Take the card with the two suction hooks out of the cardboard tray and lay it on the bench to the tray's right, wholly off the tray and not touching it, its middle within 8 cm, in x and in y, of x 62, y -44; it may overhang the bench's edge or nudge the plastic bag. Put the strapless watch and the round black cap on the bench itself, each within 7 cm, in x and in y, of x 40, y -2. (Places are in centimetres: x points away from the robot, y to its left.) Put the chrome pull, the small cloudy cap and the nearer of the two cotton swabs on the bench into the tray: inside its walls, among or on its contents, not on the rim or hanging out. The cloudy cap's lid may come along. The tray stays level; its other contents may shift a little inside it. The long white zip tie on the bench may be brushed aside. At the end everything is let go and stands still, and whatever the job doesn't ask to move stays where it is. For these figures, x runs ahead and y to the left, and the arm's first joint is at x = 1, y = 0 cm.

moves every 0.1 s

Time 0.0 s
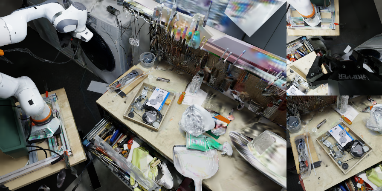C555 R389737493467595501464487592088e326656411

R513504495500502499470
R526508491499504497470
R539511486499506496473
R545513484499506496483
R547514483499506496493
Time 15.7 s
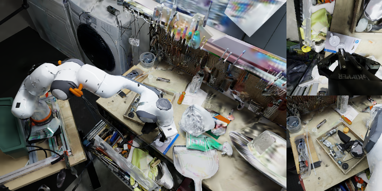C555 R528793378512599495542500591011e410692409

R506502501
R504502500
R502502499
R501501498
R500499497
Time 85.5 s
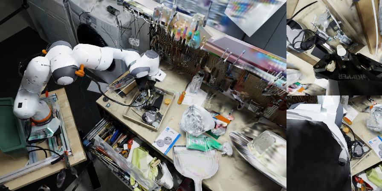C555 R508794462501600501473500596042e403683425

R498497499499500501506
R498485499
R498473499
R497469503500499501500
R495469507500497500500
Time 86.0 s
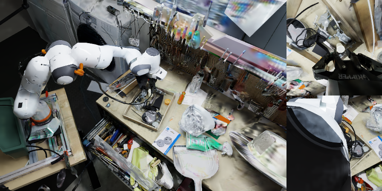C555 R509789463501600501472500596045e402682426

R494477515500491500481
R492485521501485500481
R492493530502479499484
R493498535502476499494
R496501539502474498500
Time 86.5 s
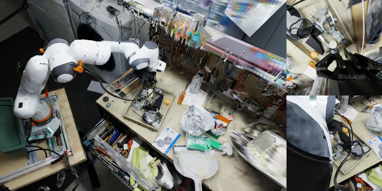C555 R508785473502600503452498588026e401681427

R499504541503474497500
R502506542503473497500
R505507542503473496500
R507507542503473495500
R508507542503473495500
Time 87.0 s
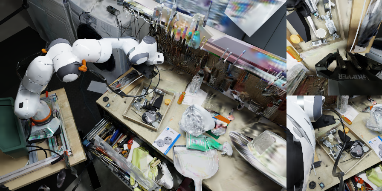C555 R506786489501600508425496566026e404685431

R509507542503473495500
R509507543503473495500
R509505530502481495500
R509504528502483496500
R509503525502483496500
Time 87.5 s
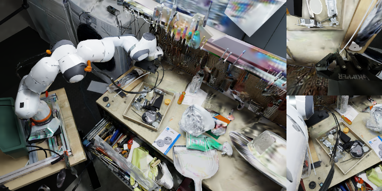C555 R506789502502599512409497542026e407690434

R508502525502483496500
R507501519501488497500
R506501516501490497500
R506500514501491498500
R505500513501491498500
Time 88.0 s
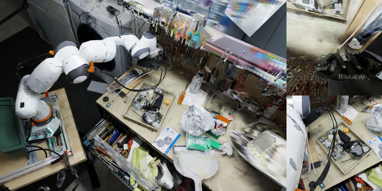C555 R507790509502599515404498528026e409694436

R504500512500492498500
R503500510500493498500
R503499510500493498500
R503499510500493498500
R503499508500494499500
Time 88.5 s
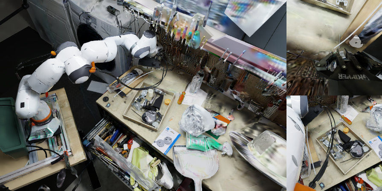C555 R507790514502599516402499520026e410696437

R503499505499496499500
R503498502
R503498500
R502497499
R502497499
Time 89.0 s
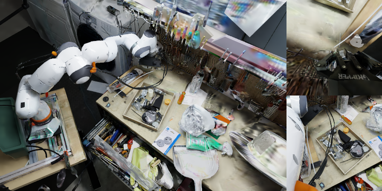C555 R508790514502599516402500517026e410697438

R501498500
hold
hold
hold
hold
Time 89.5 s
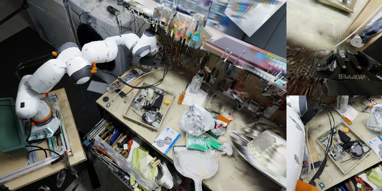C555 R508790515503599515401500516026e411697438

hold
hold
hold
hold
hold
hold
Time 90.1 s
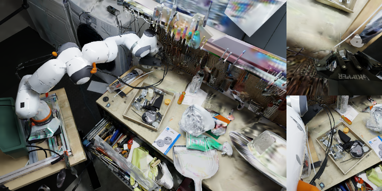C555 R508790515502599515401500517026e411698438

hold
R499507504499499500488
R498515509498499500488
R499520511498499500491
R500523512
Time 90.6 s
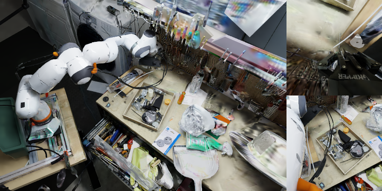C555 R507794516501599514401499516013e411699439

R502517509
R505515505
R507513502
R507512501
R507510501
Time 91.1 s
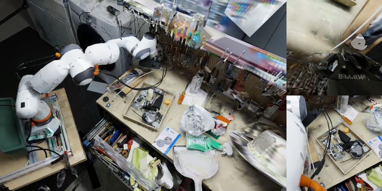C555 R506799517499599513401497516014e413702440

R508510502
R508510503500500497500
R508510503500500497500
R508511503500500497500
R508508503500500496500
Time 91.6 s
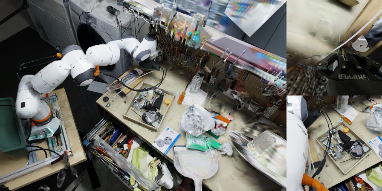C555 R506802516499599513401497516014e413704440

R508505504500500496500
R508504504500500496500
R508504503500500497500
R508504503501500497500
R508504503501500497500
R506504503
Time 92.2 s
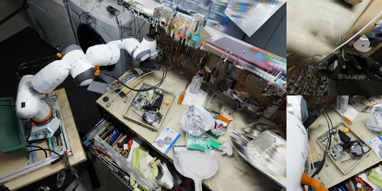C555 R507802517501599513401499516014e413704441

R503504502
R501504502
R501504501
R500504501
R500504501
